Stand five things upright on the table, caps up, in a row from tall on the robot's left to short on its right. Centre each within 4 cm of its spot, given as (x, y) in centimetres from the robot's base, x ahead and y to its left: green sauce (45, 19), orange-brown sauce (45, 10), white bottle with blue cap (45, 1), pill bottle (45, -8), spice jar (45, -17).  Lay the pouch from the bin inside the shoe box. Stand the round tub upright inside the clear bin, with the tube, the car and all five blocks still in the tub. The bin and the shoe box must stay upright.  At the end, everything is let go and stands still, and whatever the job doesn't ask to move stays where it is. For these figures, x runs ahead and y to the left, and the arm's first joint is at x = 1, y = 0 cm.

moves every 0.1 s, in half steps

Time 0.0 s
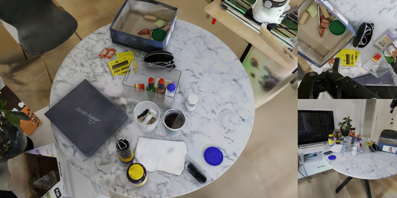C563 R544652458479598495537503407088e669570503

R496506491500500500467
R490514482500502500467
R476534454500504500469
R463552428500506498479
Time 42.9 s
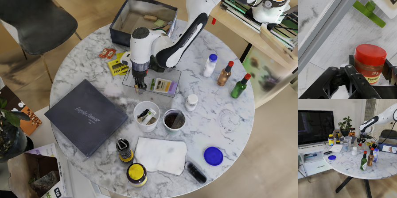C563 R489760392494598481536484408046e591651457

R503476505500500500460
R507440513500500500460
R510404520
R519368531
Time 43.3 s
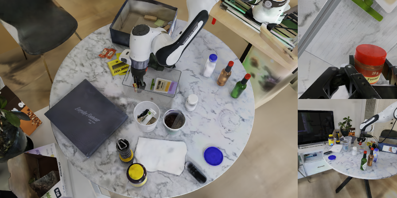C563 R488753392492598481536485408046e591646457

R529344539
R546340554509490496490
R563344567518480496490
R583366577530462498490
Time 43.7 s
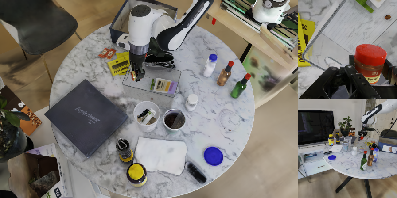C563 R487734395490598483538488408046e593630459

R595386582541448500490
R594416577541444502490
R590438567539446502490
R588454568544442503490
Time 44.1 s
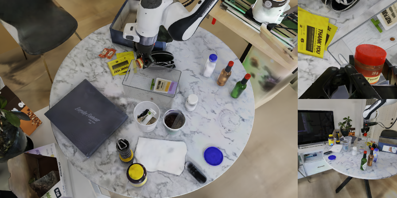C563 R494719404488599499558507419046e600613459

R586458572548436504490
R591460575552430505490
R594458577555426507490
R598462578555424507490
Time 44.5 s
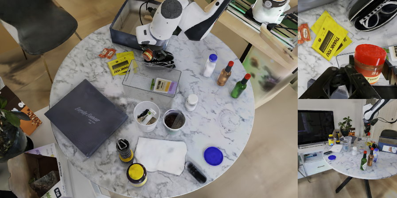C563 R502715413479595521579530446046e608604458

R598466578555422507490
R600472577555420507490
R600478577555420507490
R602482577552420505490
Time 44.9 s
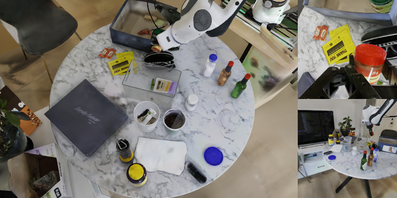C563 R512712424457582539588547498046e619593458

R603486574552422505490
R603490573552424505490
R603492571553426507490
R602498567551426508490
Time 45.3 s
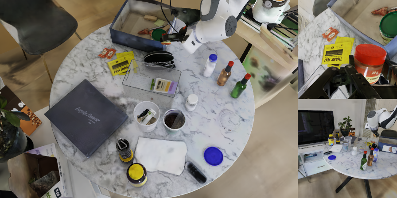C563 R522712434436565541576546546046e627586460

R599502565551426508490
R597508564551428508490
R593510564553428509490
R586518562553430511490
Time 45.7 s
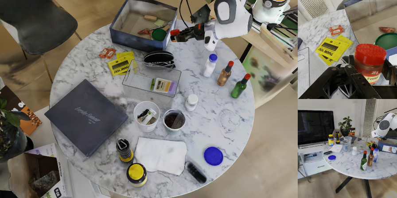C563 R533717444419552528548530582046e632583462

R583524556554430513490
R578544551550434514490
R573560548546438515490
R561594538535452511490
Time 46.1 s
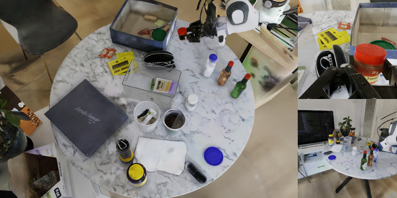C563 R542723451410542512519511598046e632583461

R549624529526464509490
R531630514518478507490
R518630500509486504490
R506612491505492503490
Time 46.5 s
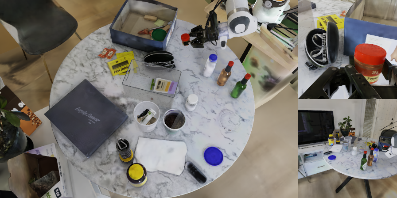C563 R549742456408538504504500600046e625598446

R498594488
R496572491
R496554493
R499538496
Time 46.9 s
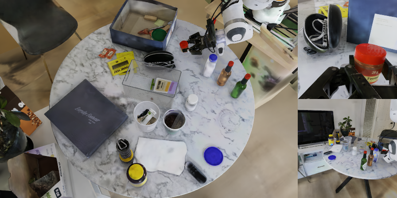C563 R548753455408538501501500600046e621610438

R500528498
R502520502
R502514502
R503510504
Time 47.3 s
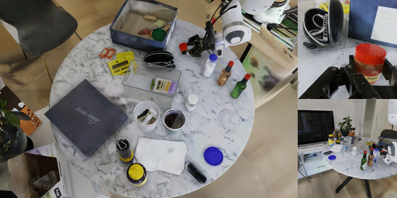C563 R548756454407538501501500600046e620614437

R503508504
R503504504
R505502505
R505500505
